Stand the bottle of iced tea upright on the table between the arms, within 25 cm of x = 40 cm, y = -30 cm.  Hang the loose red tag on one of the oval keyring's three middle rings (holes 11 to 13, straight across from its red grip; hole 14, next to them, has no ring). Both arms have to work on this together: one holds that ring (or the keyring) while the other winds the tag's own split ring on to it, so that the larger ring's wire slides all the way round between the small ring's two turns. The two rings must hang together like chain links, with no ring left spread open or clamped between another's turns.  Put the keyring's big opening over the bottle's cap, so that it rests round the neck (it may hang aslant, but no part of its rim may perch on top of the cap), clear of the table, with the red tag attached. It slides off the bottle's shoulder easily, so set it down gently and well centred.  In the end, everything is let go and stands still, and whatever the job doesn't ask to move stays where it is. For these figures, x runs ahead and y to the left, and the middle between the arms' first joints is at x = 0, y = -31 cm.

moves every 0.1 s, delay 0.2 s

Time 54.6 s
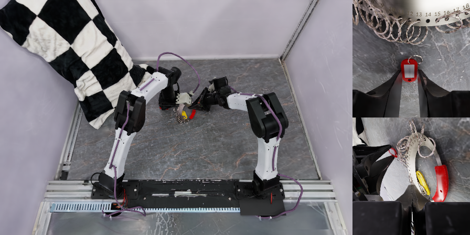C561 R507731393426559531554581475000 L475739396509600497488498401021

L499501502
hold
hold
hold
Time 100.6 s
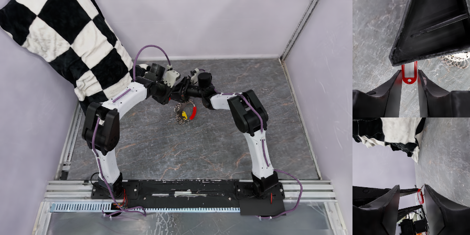C561 R480716403408522532521598491036 L478718395537583543575501434021

R494506502499497499500
R494505503500497500500
R493504503500497500500
R493503503500497500500
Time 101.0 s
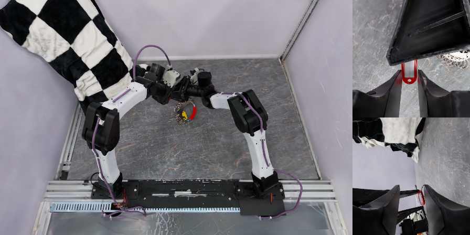C561 R480716404408523532521597490036 L478718395537583543575501434021

R493503502500497500500
R493502502501497500500
R494502502501497500500
R494502501501497501500
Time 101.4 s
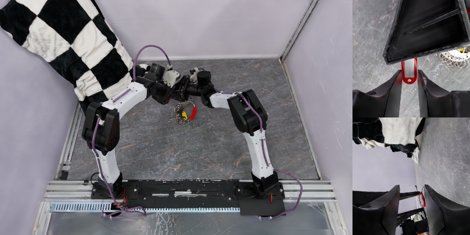C561 R480716404408524532522597490036 L478718395537583543575501434021

R494502501501497501500
R494503501502497501500
R495502500501497501500
R496504498
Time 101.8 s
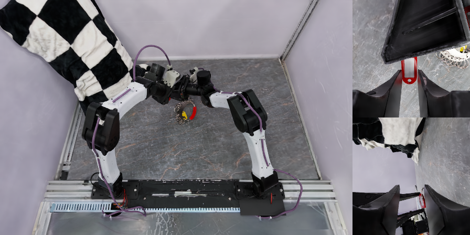C561 R479716405408524531522597490036 L478718395537583543575501434021

R497503497
R498501498
R499499498
R499498500
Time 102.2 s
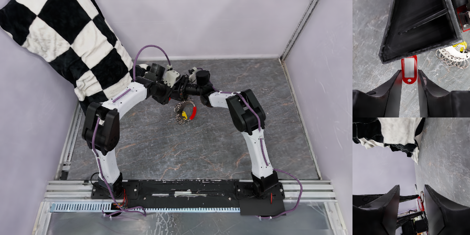C561 R478717405407523530521597490036 L478718395537583543575501434021

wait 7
R501499501
R501498502
R501497503
R501496502
R501496502
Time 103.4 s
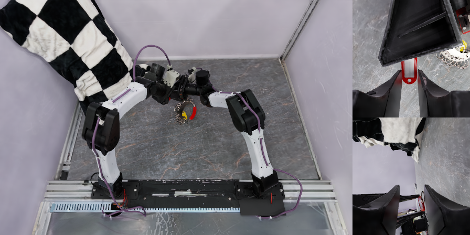C561 R478717405407523529521597491036 L478718395537583543575501434021

R502496501
R502495501
R502495500
R502496499
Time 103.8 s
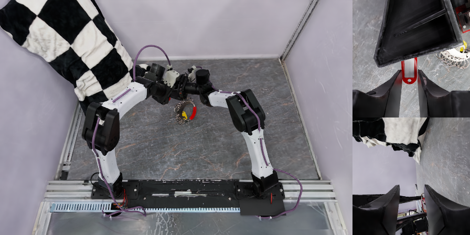C561 R478715406407522529520598493036 L478718395537583543575501434021

R502496499
R503496499
R503496499
R502496499
R502496499
R502495500
R502494500
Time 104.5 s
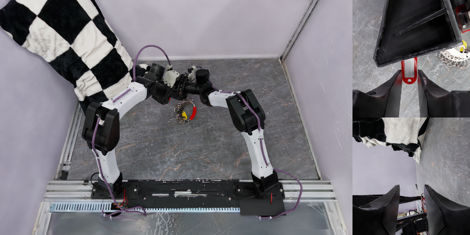C561 R478716405407522529521597492036 L478718395537583543575501434021

R502493500
R502492501
R501491501
R501492501
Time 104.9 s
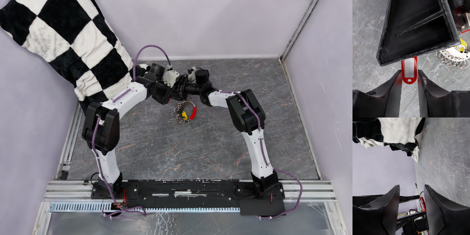C561 R478717405407524529522597489036 L479718395537583543575501434021

R501492501
R500494501
R500498501
R500503500
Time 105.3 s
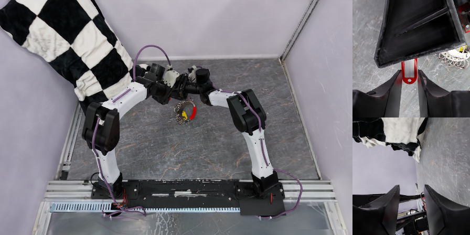C561 R478714405407523529522597491036 L479718395537583542575500434021

R500504501
R500504501
R500504500
R500504500
R500504500
R500504500
R500504500
R500504500
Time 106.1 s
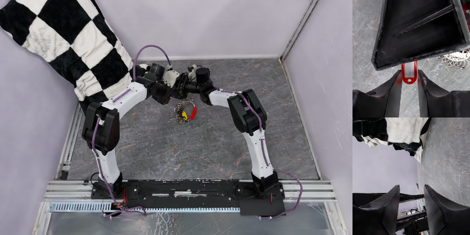C561 R478713405407523529521597492036 L479718395537583542575500434021

R500505500
R500505500
R500505500
R500505500
R500505500
R500504500
R500504500
R500504500
R500503500
hold
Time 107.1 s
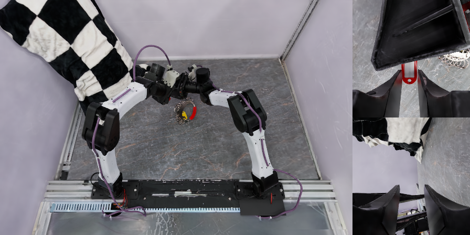C561 R478713405407522529521597492036 L479718395537583542575500434021

hold
hold
hold
hold
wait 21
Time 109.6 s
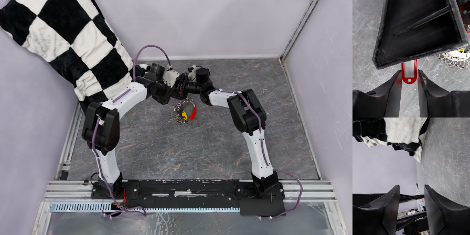C561 R478714405407523529521597491036 L479718395537583542575500434021

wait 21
R501502500
R502503500
R503505499
R504508499
R504510498
R505513498
R505513498
R505517497
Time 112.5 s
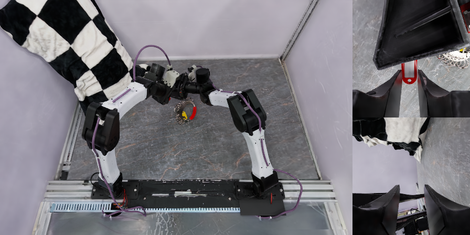C561 R478714405407523529521597491036 L479718395537583543575500434021

R505520496
R505522496
R505524496
R505525496
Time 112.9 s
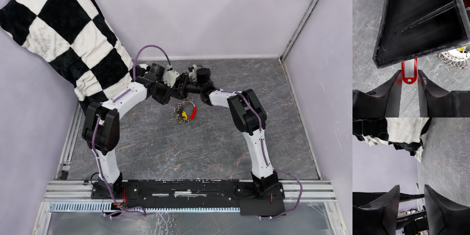C561 R478714405407521529520598492036 L479718395537583543575500434021

R504523495
R504521495
R504519496
R504518496
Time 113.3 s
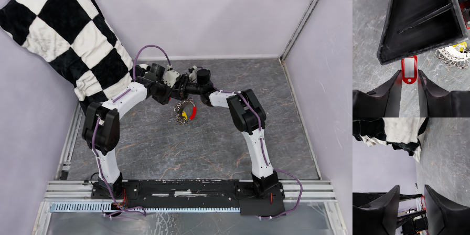C561 R479716405407522529520598492036 L479718395537583543575500434021

R503518496
R504518496
R503516496
R502510498
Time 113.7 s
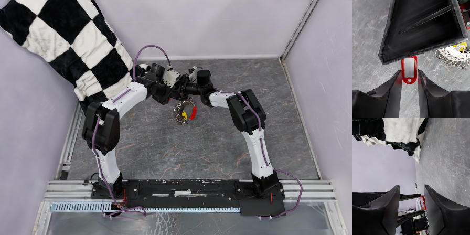C561 R479717405407522529520598492036 L479718395537583543575500434021

R501502500
R500497501
R500497501
R500497500
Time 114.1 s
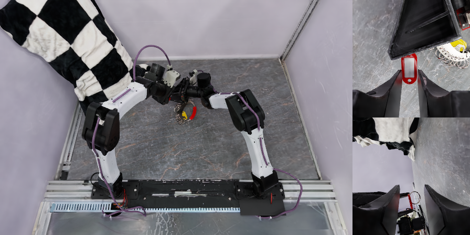C561 R480721404407523528521597490036 L479718395537583543575500434021

R500498500
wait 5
R499498499501505500500
R499498498501510501500
R498498497501517501500
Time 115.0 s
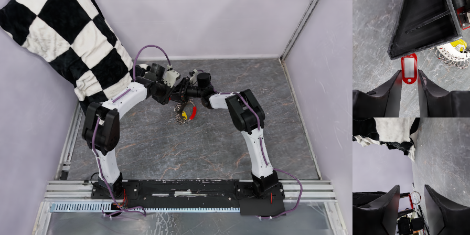C561 R480721404407523529521597491036 L479718395537583543575500434021

R496489500502524503500
R493483500504527503500 L499498502
R492482501504529503500 L500497503
R494481503503524504500 L500497503
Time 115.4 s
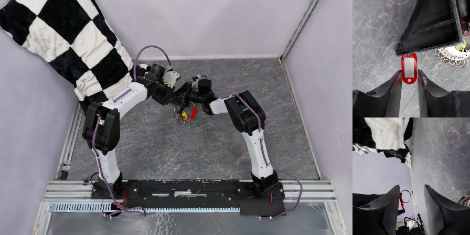C561 R481725402412524541521597488036 L479719394536583541575500434021

R497480505503519504500 L500497503
R501479509503514504500 L501497503
R504478511503510503500 L501497502
R504478510502507503500 L500498501
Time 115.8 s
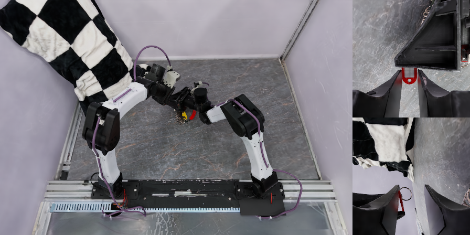C561 R479725400421523556518597486036 L479719394536583542575500434021

R503478509502505503500
R503478508502504503500
R503478508502504503500
R503477508502504503500
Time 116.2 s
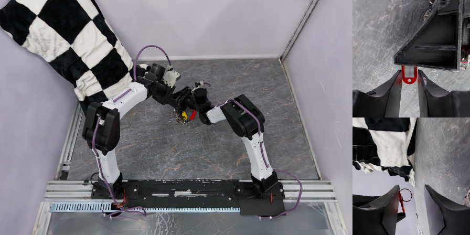C561 R480724401423523559518597485036 L479718395537583543575501434021

R503476508502504503500
R504475509502504503500
R504475509502503503500
R504476509501503502500
R504477508501503502500
R502477508501503502500
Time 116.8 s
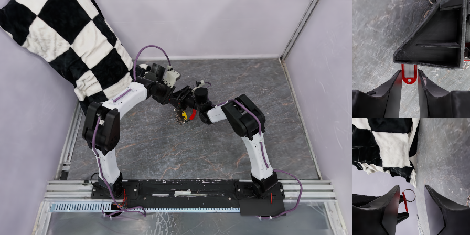C561 R480723402423522560517597486036 L479718395537583543575501434021

R501476507502502503500
R501477507502502503500
R500477507502502503500
R500477506502502503500
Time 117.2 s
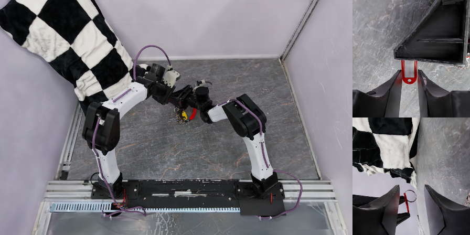C561 R481723403424523560518597485036 L479718395537583543575501434021

R499477506502502503500
R499477505502502503500
R499478505502502502500
R499483505
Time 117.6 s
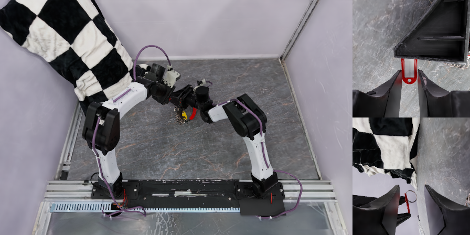C561 R482722403424523561517597485036 L479718395537583543575501434021

R499491504
R499500503
R499502501
hold
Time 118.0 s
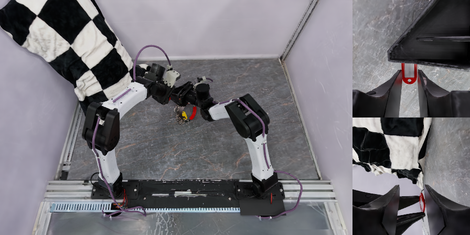C561 R481716404424520561515598487036 L479718395537583543575501434021

R500502501
R501502501
hold
hold
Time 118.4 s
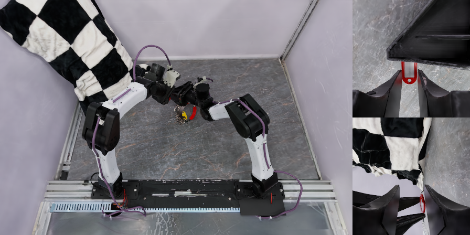C561 R481716405424520562515598486036 L479718395537583543575501434021

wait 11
R501502499
R502503498
R504504495
R506505493
R508507490
R509509488
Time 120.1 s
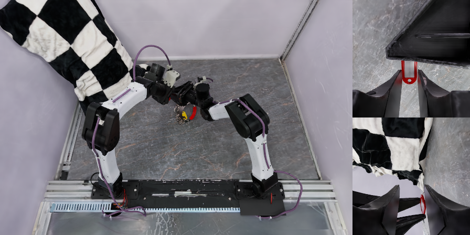C561 R482716405424520562515598487036 L478718395537583543575501434021

R508507490
R508504490
R507502490
R508502489
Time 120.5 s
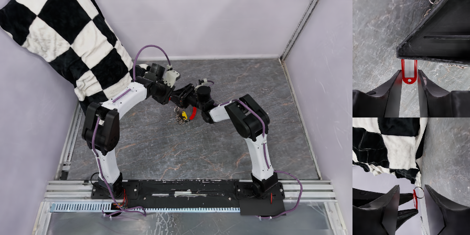C561 R483719403424520562515598487036 L478718395537583543575501434021

R507501490
R507498490
R506496492
R505494494
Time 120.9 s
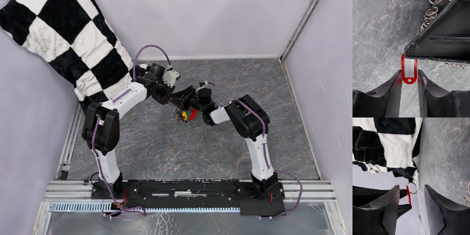C561 R484721401425521562516598486036 L478718395537583543575501434021

R504492495
R504492496
R504492496
R504493496
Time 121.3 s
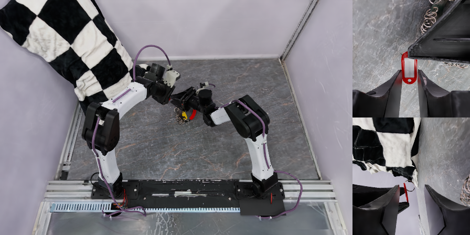C561 R485721400425521562516598486036 L478718395537583543575501434021

R503493497
R502496498
R501500498
R500504498
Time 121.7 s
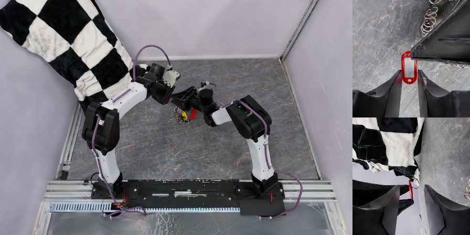C561 R485719400425520563515598487036 L478718395537583543575501434021

R500504498
R499503499
R499503499
R499502499
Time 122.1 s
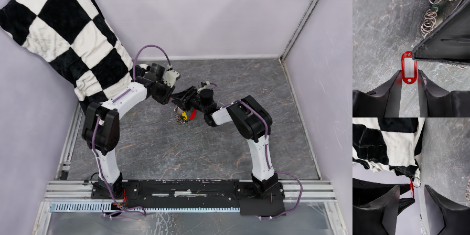C561 R486719399425520563515598487036 L478718395537583543575501434021

R500502499
R500502499
R499503499
R500502500
R499503500 L500501500502500498500
R499503500 L500502500504500495500
R498503501 L501501501510500490500
R498504501 L502494506516500485500
R497505502 L504484513522499481500
R496505502 L507478519526499478500
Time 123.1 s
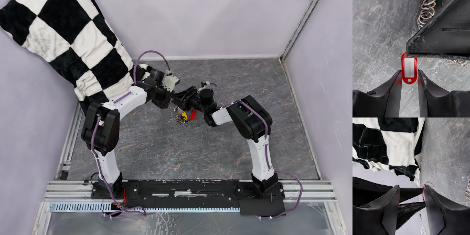C561 R486719399425520563515598487036 L477724391538583541575498434021

R496506503 L509476522527499477500
R495506505 L510477521527499477500
R494506506 L511476522527499476500
R493506507 L511474522528499476500
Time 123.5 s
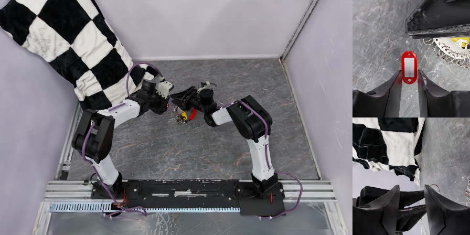C561 R486719399425520563515598487036 L476727389549569553575497434021

R491506509 L510471522529499476500
R490506509 L510469522529500476500
R489508508 L509472521528500476500
R488510507 L508477519527500477500
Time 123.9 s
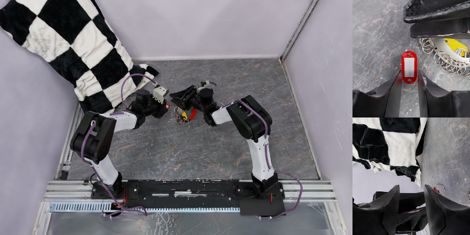C561 R485718400424519563514598488036 L477728390559549564575495434021

R488511507 L506480516523499480500
R488511507 L506476514522499482500
R488511507 L505471513518499486500
R488511507 L503472511514499490500
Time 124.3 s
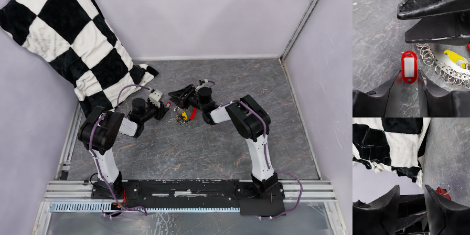C561 R483717401424518562514598489036 L479729393565528570574493434021

R489511507 L500478509510499493500
R490512506497501499500 L499485507507499496500
R493515505496501498500 L499488506506499496500
R494517504496501498500 L499490505505500497500
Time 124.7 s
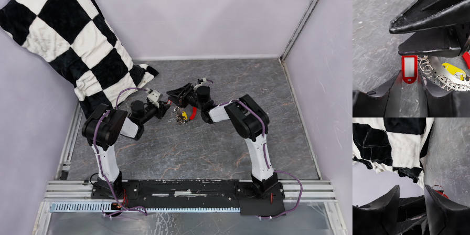C561 R481716403423517562513599490036 L480725395567516573574494433021

R494518503496501498500 L500491504504500497500
R495519503496501498500 L500491504504500498500
R495519503495501498500 L500492504504499499500
R496519502495502498500 L501492503503500499500
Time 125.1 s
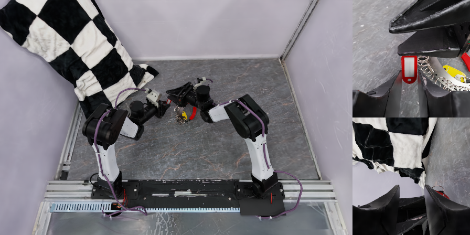C561 R481715403423516562513599491036 L480724395567514573574494433021

R498517501496502498500 L502490503504500499500
R500515500496502497500 L502489502504500499500
R501514499496501497500 L503489502504500499500
R502514498496501497500 L502489502504500499500
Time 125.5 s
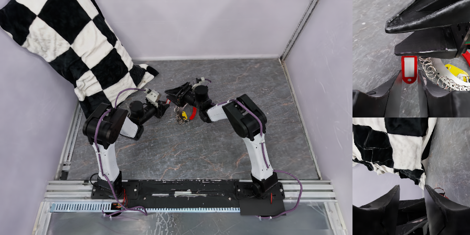C561 R479716404424516563512599490036 L479725395566514574575494434021

R502514498496500497500 L502489502504500499500
R502513498497500497500 L502489502504500499500
R502513498497500497500 L502489502504500499500
R502513498497500497500 L502489502504500499500
